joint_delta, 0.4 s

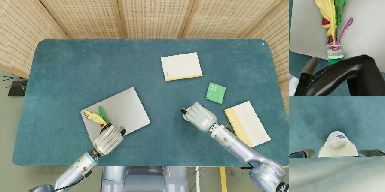R joints 36 -75 16 -83 -95 32 -34, 422 -206 73, 8 -5 -100, 55 83 0, 85, tips -14 76 131, -27 151 144, -33 74 91, -46 78 77, -59 77 63. L joints -35 -83 0 -101 85 55 61, 328 162 73, 8 6 -100, 66 -75 1, 73, tips 8 90 122, 18 152 133, 34 86 85, 42 90 62, 55 91 47. Camera 344 14 721, 25 1 -97, 2 -100 -1

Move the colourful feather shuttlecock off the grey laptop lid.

R500500500500500501500507t500501500 L513433515597535517464482t499505496i502494500
